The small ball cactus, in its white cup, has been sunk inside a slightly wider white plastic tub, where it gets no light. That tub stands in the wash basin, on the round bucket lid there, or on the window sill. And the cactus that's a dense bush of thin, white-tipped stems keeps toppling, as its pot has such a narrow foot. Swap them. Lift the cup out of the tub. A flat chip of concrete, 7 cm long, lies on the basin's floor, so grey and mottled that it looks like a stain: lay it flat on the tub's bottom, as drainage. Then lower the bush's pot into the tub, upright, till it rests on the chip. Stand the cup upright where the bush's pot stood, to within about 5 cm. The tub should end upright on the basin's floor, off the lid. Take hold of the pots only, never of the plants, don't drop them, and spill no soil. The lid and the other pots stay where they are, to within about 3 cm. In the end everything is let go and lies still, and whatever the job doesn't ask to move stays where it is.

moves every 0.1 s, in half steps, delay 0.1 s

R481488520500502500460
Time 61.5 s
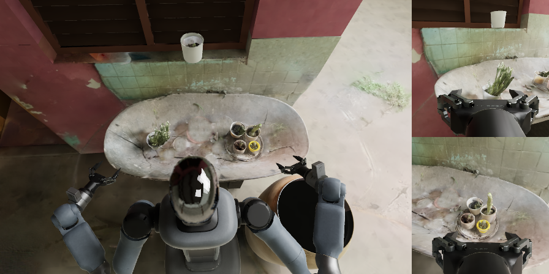C561 R604762364466561572591500542103e606729225 L381758355535527590593504463103e410763220

R466474541501502502460
R432452567502502503460e553452541
R419442584502504503467e573398555
R402444586499502503479
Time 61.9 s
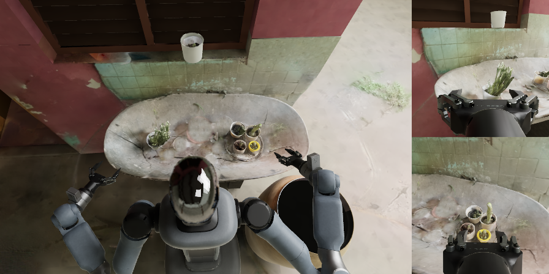C561 R596754375468559574592502538058e612725231 L381758355535527590593504463103e410763220

R403442588498506504489
R402438591500506504500e567424616
R402440591500506504500
R403438593501508506500
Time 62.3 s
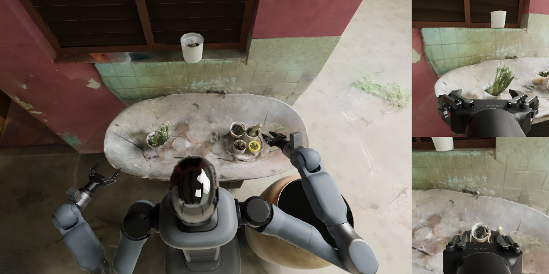C561 R577741394470558576594507532042e626708253 L381758355535527590593504463103e410763220

R402434594502508508500
R407432595503510510500
R409428599505510509500
R409428599505510509500
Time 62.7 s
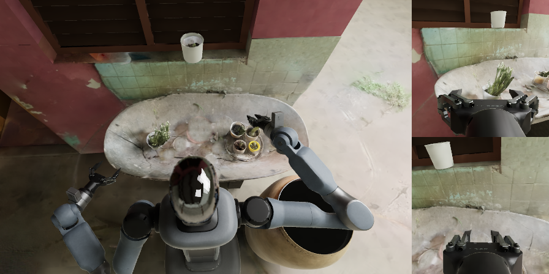C561 R555727416473555579596513524042e632706291 L381758355535527590593504463103e410763220

R409428599504512511500
R412430599504512511500
R413430601504510511500
R414430603503512512500
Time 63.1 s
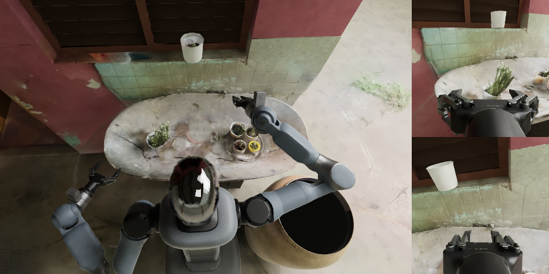C561 R539715434475551582597519517042e625703321 L381758355535527590593504463103e410763220

R417430603503512512500
R417432603503512510500
R420434606503512510500
R421434608504510511500e399448581
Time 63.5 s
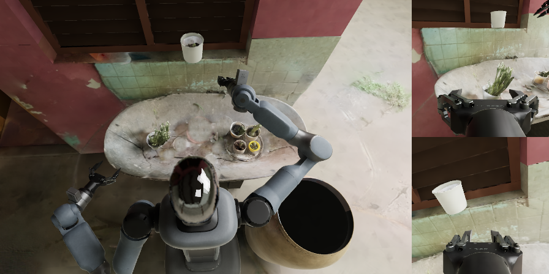C561 R517699457478547585596527510042e605695348 L381758355535527590593504463103e410763220

R428436611503512510500e395446570
R431436616502512508500
R430438619503510510500
R447450621502510508500
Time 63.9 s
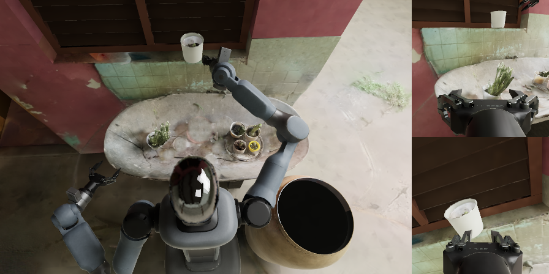C561 R499686479480543588594533506042e582687362 L381758355535527590593504463103e410763220

R459458621500510507500
R486474600500508504500
R508488578499506503500
R520498546
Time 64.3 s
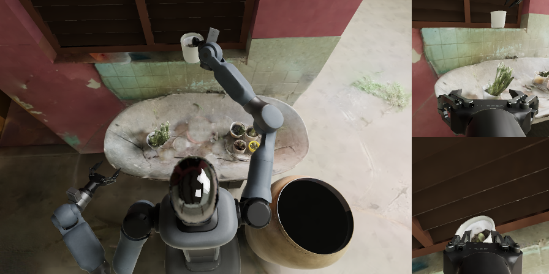C561 R492681497480542588593536504042e562682368 L381758355535527590593504463103e410763220

R512498516e492488498
R504498502e504490495
hold
hold
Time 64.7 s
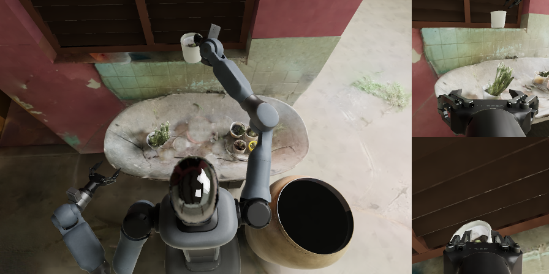C561 R493681501482543588593536502042e558680368 L381758355535527590593504463103e410763220

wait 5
R504514511
R509530523
R511544535
R503546542
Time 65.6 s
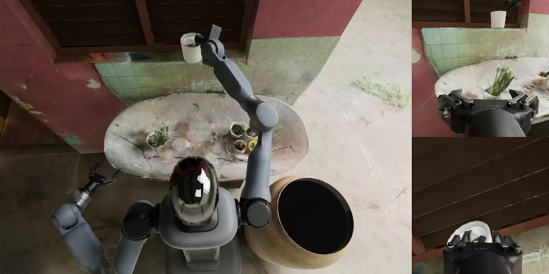C561 R495685505481542589593536502042e556682369 L381758355535527590593504463103e410763220

R502542543
R506542543
R509534536
R507530528
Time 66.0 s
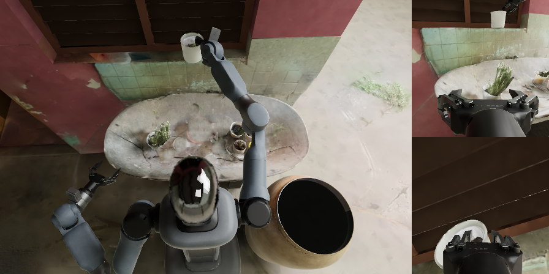C561 R494691512481542589593536503042e550684370 L381758355535527590593504463103e410763220

R506516515e488500500
R506510506
hold
hold
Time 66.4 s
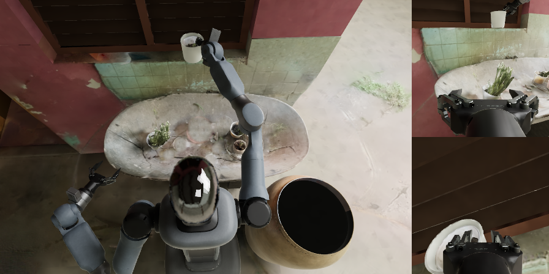C561 R495694515482543589593536502042e547685370 L381758355535527590593504463103e410763220

hold
hold
hold
hold
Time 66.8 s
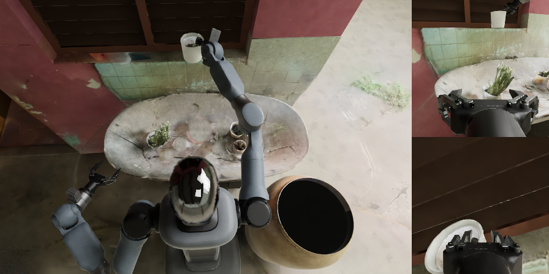C561 R495694515482543589593536502042e547685370 L381758355535527590593504463103e410763220

hold
R499498498503500501460
R499498498503500501460
R499504498500500500470
R500504500500500500485
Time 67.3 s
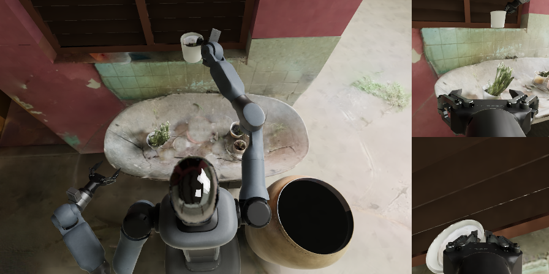C561 R495694514482542589593536502016e548685370 L381758355535527590593504463103e410763220

R501504502500500500485
R500504500500500500485
R502496499
R501488497
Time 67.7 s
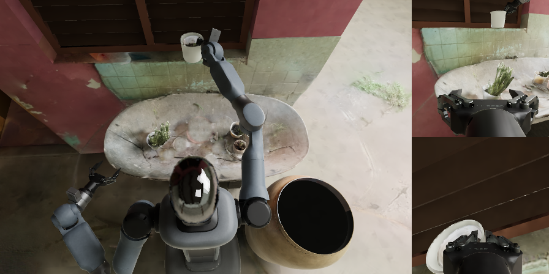C561 R495694515482542589593536502016e548684370 L381758355535527590593504463103e410763220

R501476495
R501466495
R501468497
R499474498
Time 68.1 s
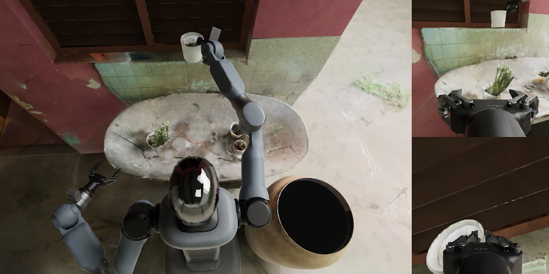C561 R495691514482543589593536502015e547683370 L381758355535527590593504463103e410763220

R497484499
R497486499
R497486499
R498484501
R500486500
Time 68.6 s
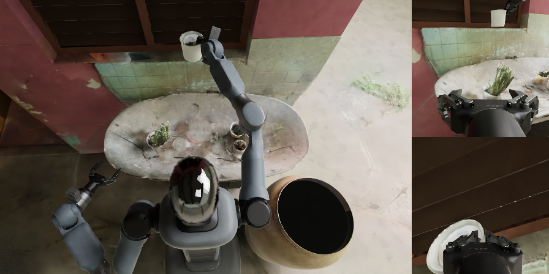C561 R495690514482543589593536502015e547683370 L381758355535527590593504463103e410763220

R500492500
hold
hold
hold
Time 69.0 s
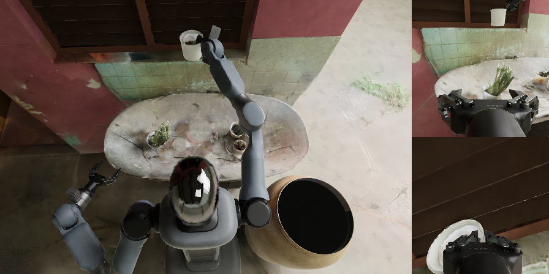C561 R495690514482542589593536502015e548683369 L381758355535527590593504463103e410763220

R501496478
R501496458
R494492421
R484488392
R476492378499492498490
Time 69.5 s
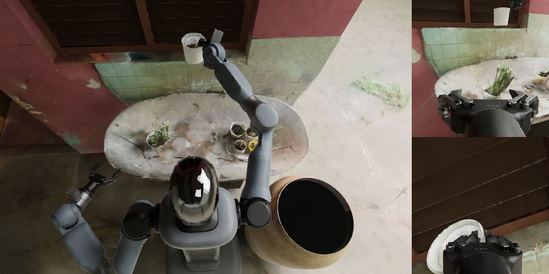C561 R498688500484542589593537499015e564683367 L381758355535527590593504463103e410763220

R476498375499490498490
R484532384499486498490
R493560396499484498490
R498590409496484498490
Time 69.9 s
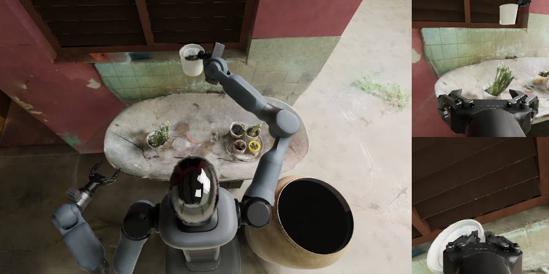C561 R497691480479543588593537504015e581685363 L381758355535527590593504463103e410763220

R496598417495482499490
R498600425496480500490
R504602431497480499490
R506604434497480499490
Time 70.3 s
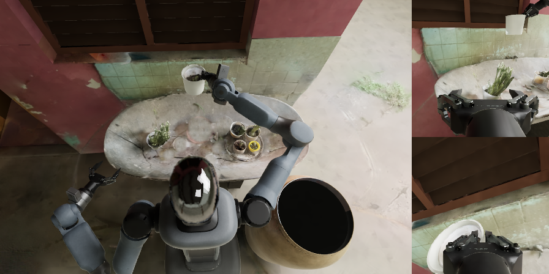C561 R498712463467545583591537516015e598695355 L381758355535527590593504463103e410763220

R503606434497480499490
R505606437498480501490
R506608439498478501490
R508608442498478501490
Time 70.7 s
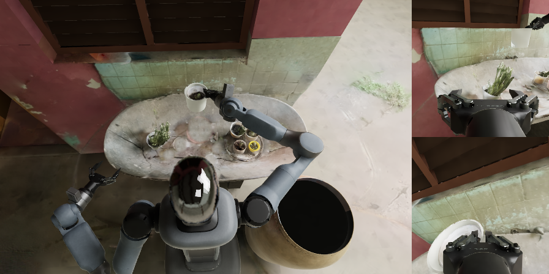C561 R500730453456545578588538528015e608703347 L381758355535527590593504463103e410763220

R508610442499480503490
R507610445499480503490
R507612445499480503490e528514461
R508610449500480504490e523508468
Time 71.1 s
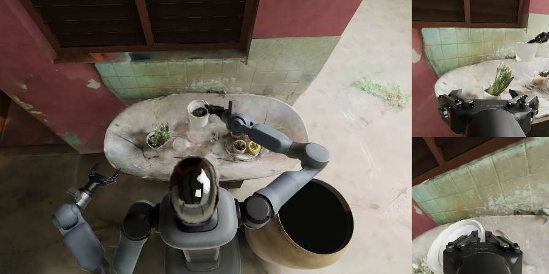C561 R501754441442543570581540542015e617711337 L381758355535527590593504463103e410763220

R509612448502482503490
R510614453502484503490
R510620453500484504490
R510620457500486504490e495508507
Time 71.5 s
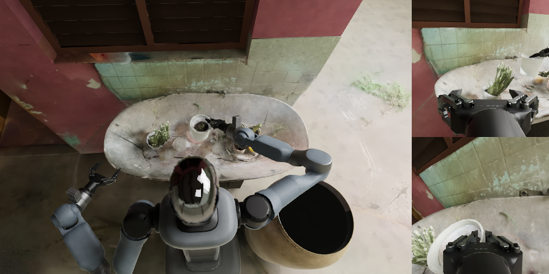C561 R502775431432538562573542554015e619714333 L381758355535527590593504463103e410763220

R512622461501488502490e488504519
R505620469503488501490
R500618477502490503490
R499602487
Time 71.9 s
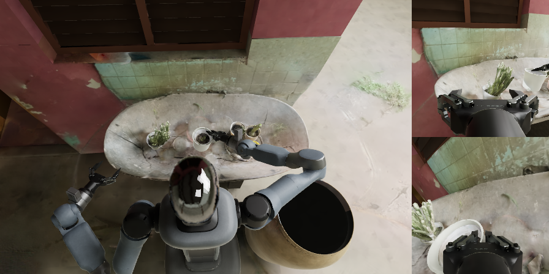C561 R503795425426535558567542561015e617717336 L381758355535527590593504463103e410763220

R498578497e466508541
R496536500e475492533
R497512499
hold
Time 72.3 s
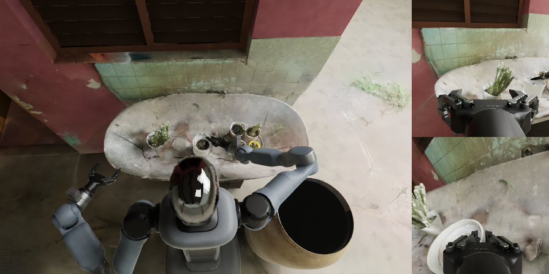C561 R503808424425535556567543561015e612721341 L381758355535527590593504463103e410763220

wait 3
R499504498
R499508498
R497512499e484486521
R497512499e479478528
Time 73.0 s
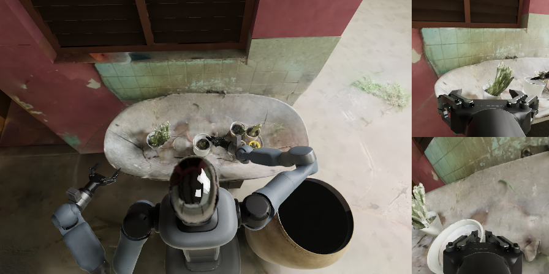C561 R503809424425535557567543561015e612721342 L381758355535527590593504463103e410763220

R497506499
R500506500
R500508500
R497510499e481484523
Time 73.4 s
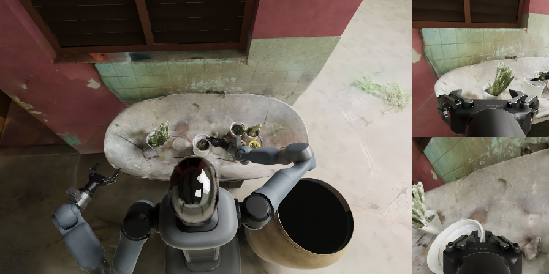C561 R503810424425535556566543561015e609718346 L381758355535527590593504463103e410763220

R497512499e477482525
R498506501
R501506502
R501508502
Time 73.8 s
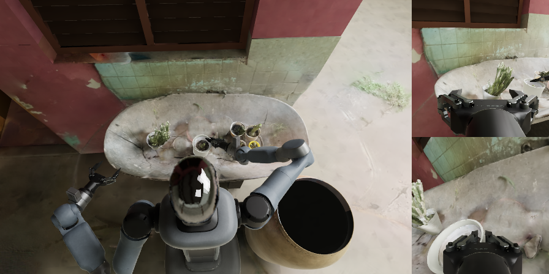C561 R503812424425535556566543561015e606717349 L381758355535527590593504463103e410763220

R499510498
R500510500e486492515
R498510501e484492516
R500500500
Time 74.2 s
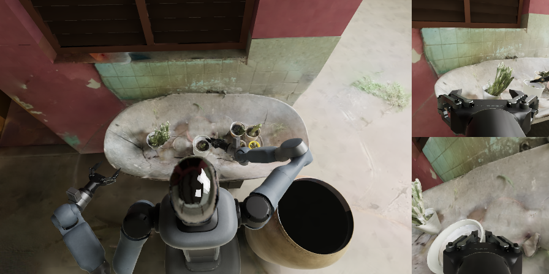C561 R502813424425535557566543561015e605716350 L381758355535527590593504463103e410763220

R500500500
hold
hold
hold
R499500498500500500528 L507512528494498506460
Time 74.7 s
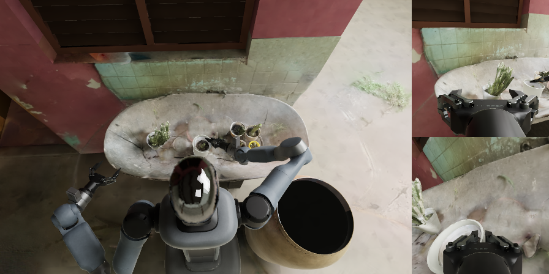C561 R502813424425535556566543561015e604716350 L381758355535527590593504463103e408763221

R499500498500500500528 L515524554489496509460
R510484490500500500522 L529534587480498518460
R521468481500500500507 L527544607471496526460e389462548
R527460475501500497500 L532540615467500531460e352434576
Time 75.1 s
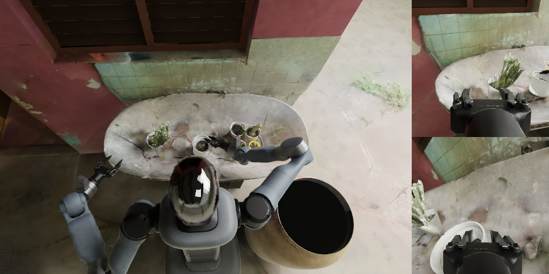C561 R504809423425534557566543562040e606713349 L383766372525544586594511467050e394756229

R522462471499498494500 L528546613462504531472
R506472471500486477500 L524544613460512527488
R494480473502478460500 L515558607455518526500e344264682
R478484478506466446500 L512562604454524520500
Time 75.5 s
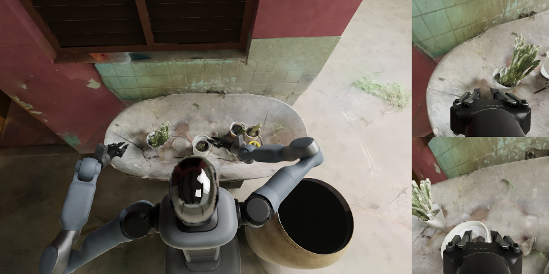C561 R507803418428547551567531567041e608701346 L389774396520570568588519455023e364726256

R467492475504454440500 L513558606454528513500
R467496480504450442500 L519554602456528504500
R472500484503450450500 L527552600458528499500
R482502489500462463500e439456530 L533554594460526495500
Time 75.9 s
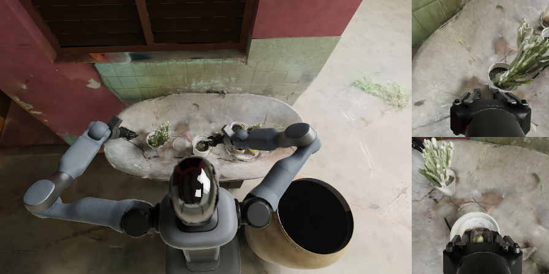C561 R499803412439574528546505589041e598686352 L399784416531588536572502431023e361696302

R487500494499472475500 L536552595462522494500e615464715
R495502499500486488500 L523542579472514495500e608494667
L502530568486508499500
R507506500 L485518539493500500500
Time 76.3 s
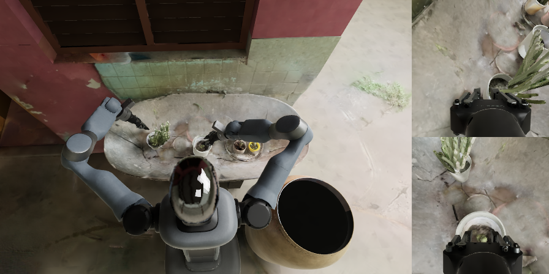C561 R497802412444580520535501594041e591680356 L407792431539591512561484422023e377690336

R506506499 L488508516
R506506499 L493500504
R504504500
hold
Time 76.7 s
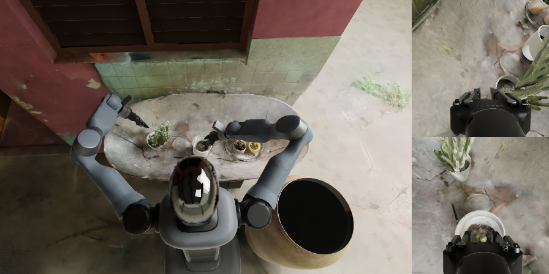C561 R497803412444580520535501594041e590680356 L406793433538592511562484423023e381692341

hold
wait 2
R482510506500500500521 L513500483
R467518510500500500521 L529498470
R469542506500500500514 L532510468
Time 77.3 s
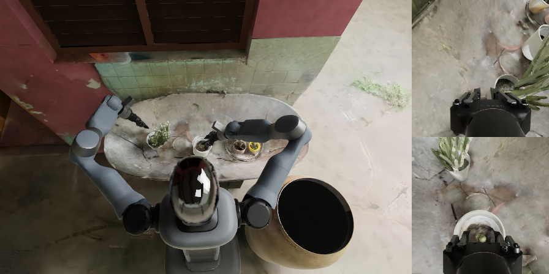C561 R495805412444581520535501594057e589683358 L408793430538592511563483424023e380692339

R485562506 L529528474
R494560501 L518548478
R494546501 L513558483e504510507
R495522503 L507548489e509504511
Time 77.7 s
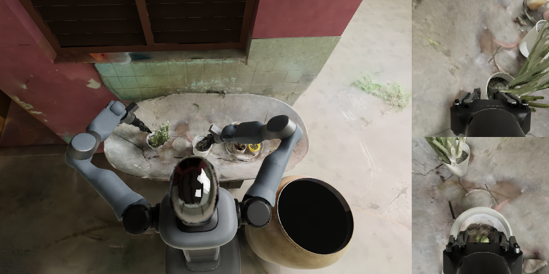C561 R492816413444581520535501594060e585689362 L412802426539591511562483424023e378693337

R497506502e503512501 L502534492
R498498504e506506499 L501516497
L502506499
hold
